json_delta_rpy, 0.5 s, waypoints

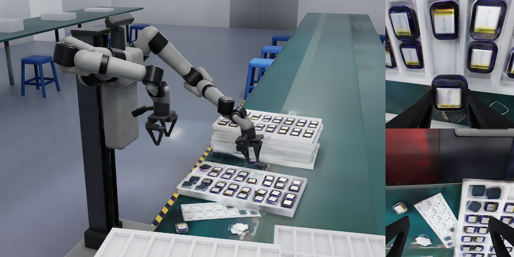R 296 -263 239, 0 -1 -100, 0 100 -1, 89. L 567 11 87, 20 1 -98, -98 5 -20, 36. Camera 930 -1647 828, -33 88 -34, 94 35 0

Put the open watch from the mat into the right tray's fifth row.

{"right": {"position": {"x": 0.2, "y": -0.1, "z": 0.1}}, "left": {"position": {"x": 19.4, "y": -13.9, "z": -4.1}, "rotation": {"roll": 0.0, "pitch": -1.9, "yaw": -0.3}, "grip": 0.34}}
